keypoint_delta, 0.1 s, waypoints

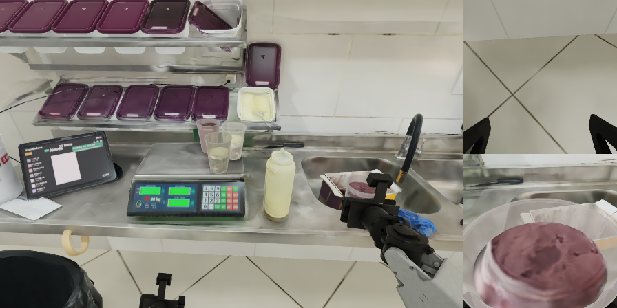R 341 408 476, 14 28 95, 99 0 -15, 69. L -216 799 436, -4 64 77, 99 10 -3, 89. Base. Camera 494, 0 48 88, 100 0 0

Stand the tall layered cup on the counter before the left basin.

R518513507498498498490499504 L500499500500501499500500500 B500500501
